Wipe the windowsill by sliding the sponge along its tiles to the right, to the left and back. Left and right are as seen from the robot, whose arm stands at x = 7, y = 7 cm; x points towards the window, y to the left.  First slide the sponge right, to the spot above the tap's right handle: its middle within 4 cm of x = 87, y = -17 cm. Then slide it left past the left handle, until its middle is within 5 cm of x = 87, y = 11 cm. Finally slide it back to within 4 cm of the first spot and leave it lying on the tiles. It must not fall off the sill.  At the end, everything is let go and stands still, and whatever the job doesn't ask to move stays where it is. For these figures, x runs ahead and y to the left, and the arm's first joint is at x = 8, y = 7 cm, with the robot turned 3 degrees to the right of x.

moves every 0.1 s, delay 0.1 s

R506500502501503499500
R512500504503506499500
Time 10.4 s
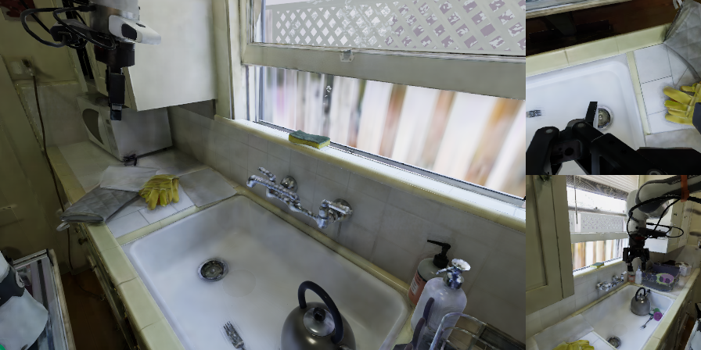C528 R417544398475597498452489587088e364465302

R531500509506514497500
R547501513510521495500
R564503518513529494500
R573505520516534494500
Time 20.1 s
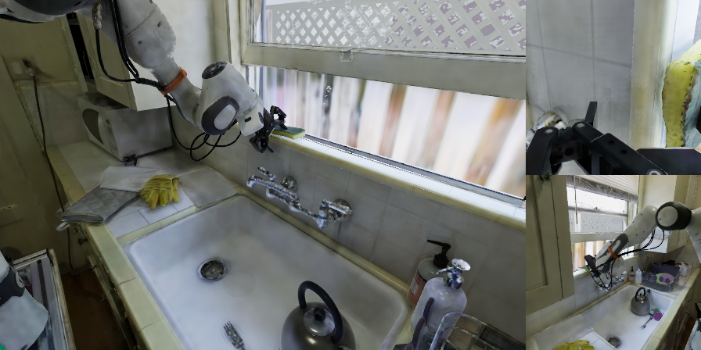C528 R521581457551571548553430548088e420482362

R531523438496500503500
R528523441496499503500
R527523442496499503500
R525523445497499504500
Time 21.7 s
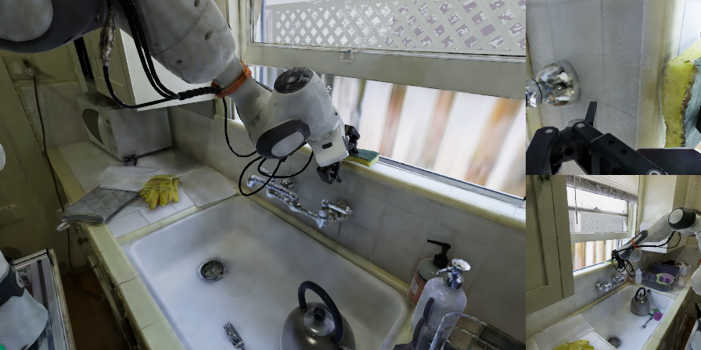C528 R565581407552572546553431549088e444488328

R500523487499498503500
R498521489499498503500
R496520490499499503500
R496519490499499503500
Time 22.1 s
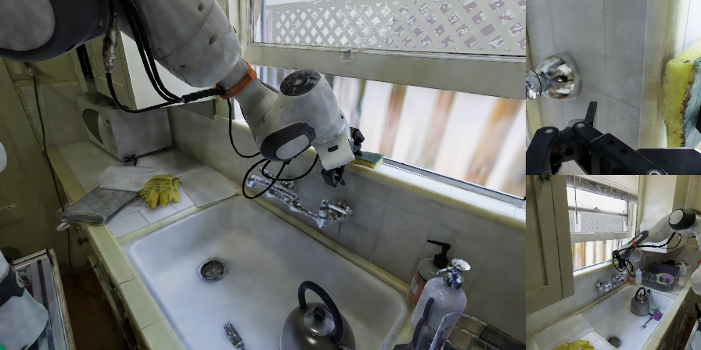C528 R566582406551572546553431549088e445489327

R496519490499499503500
R496519490499499503500
R496519490499499503500
R497513492499499503500
R498506495499499503500
R498494496499499503500
R498482498499499502500
R494471494
R489461491
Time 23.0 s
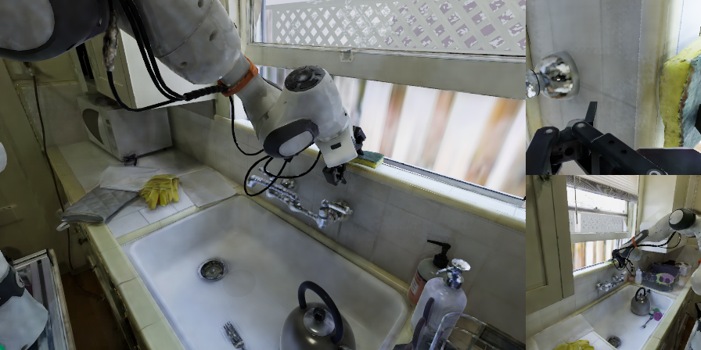C528 R567580407549574546554432550088e444487326

R480457483
R471456476
R465464472
R461473469
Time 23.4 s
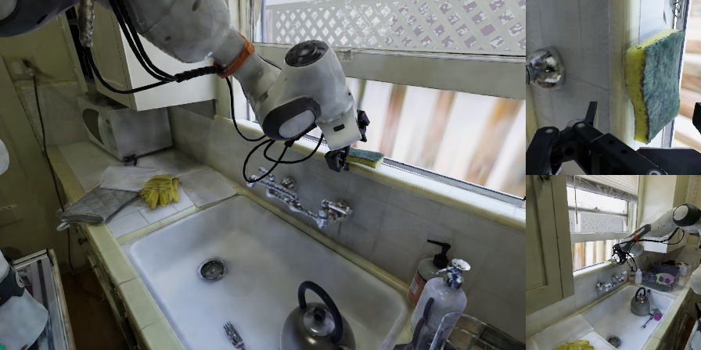C528 R565567403550573547554431548088e439482324

R464484474497499501500
R468491478497499501500
R475496485
R481498489
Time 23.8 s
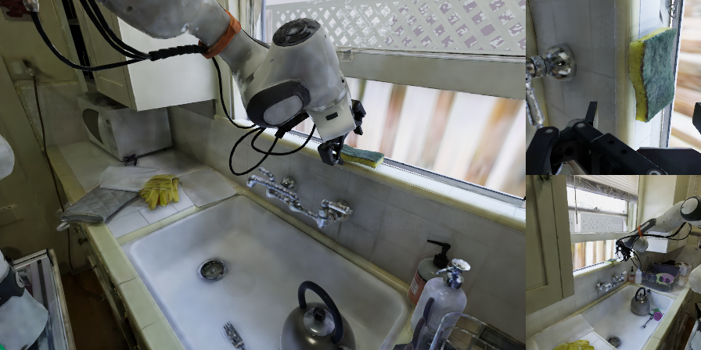C528 R559563398549574547555432549088e433477321

R485498492
R487498493
R489497494
R489496494
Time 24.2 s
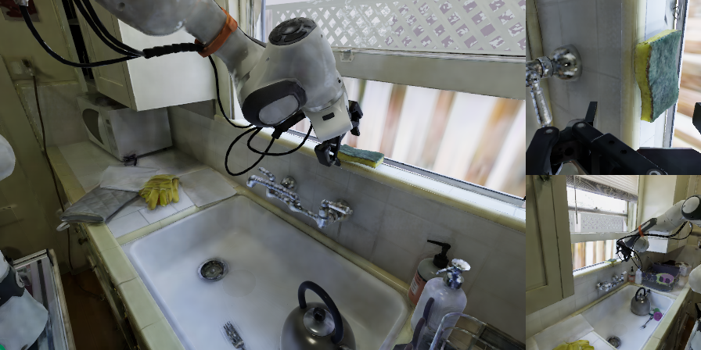C528 R558564398548574547555433549088e432476321

R491496494
R493497495
R496498497
hold
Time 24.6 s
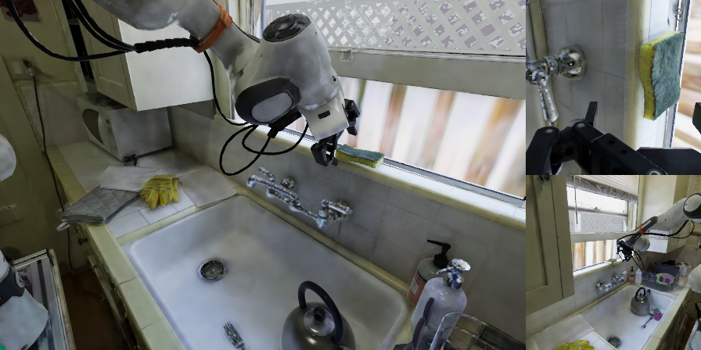C528 R555563396549574546555433551088e429474321

hold
R502500501
R503500501
R503500502
R503500502
R503500502
R503500502
R503500502
R503500502
R503500502
R503500502
R503500502
R502500502
R502500502
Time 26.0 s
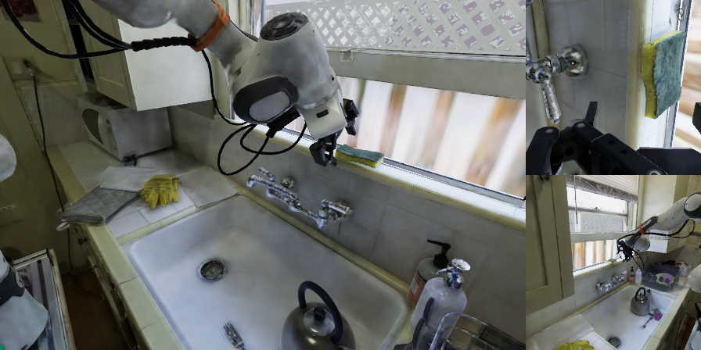C528 R555563396549575546555433551088e429474321

R501500502
hold
hold
hold
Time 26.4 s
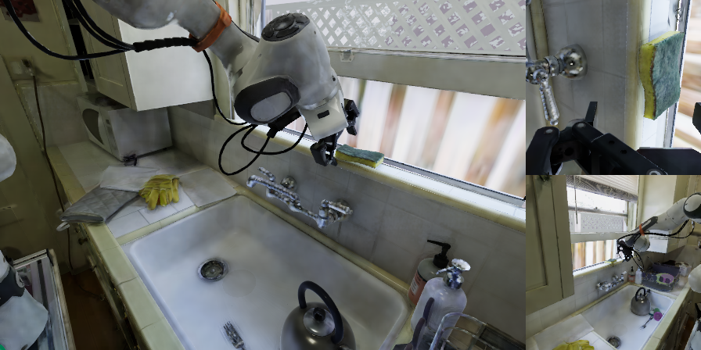C528 R555563396548574546555433550088e429474321

hold
hold
hold
hold
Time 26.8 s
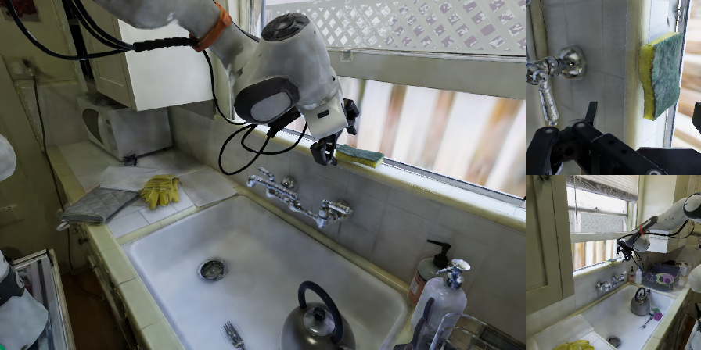C528 R555563396549574546555433550088e429474321

hold
hold
hold
hold
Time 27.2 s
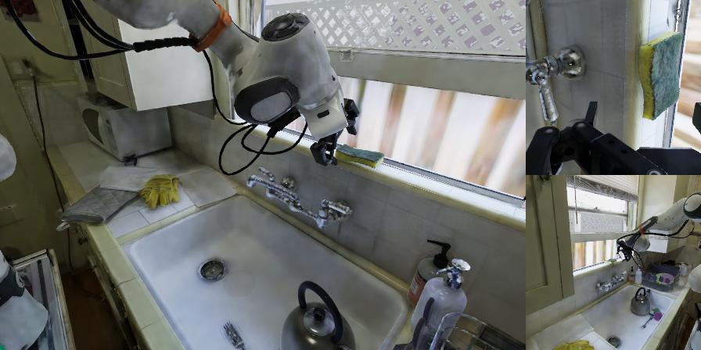C528 R555563396549574546555433550088e429474321

hold
hold
hold
hold
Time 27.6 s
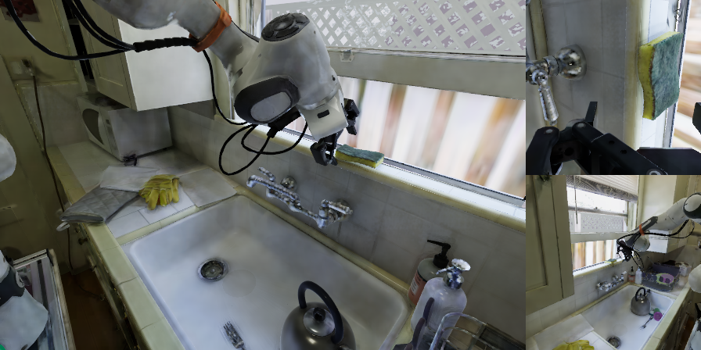C528 R555563396549574546555433550088e429474321

done
